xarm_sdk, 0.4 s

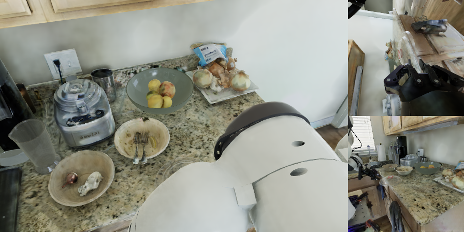R 316 334 19, 54 -77 -34, -20 28 -94, 34. Camera 19 450 741, 65 -31 -69, -43 -90 0
arm.set_servo_cartesian([316.0, 334.3, 19.0, -110.1, 0.0, -145.2])
arm.set_gripper_position(325)

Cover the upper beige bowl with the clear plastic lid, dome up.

arm.set_servo_cartesian([323.2, 319.4, 11.3, -110.9, -0.4, -145.1])
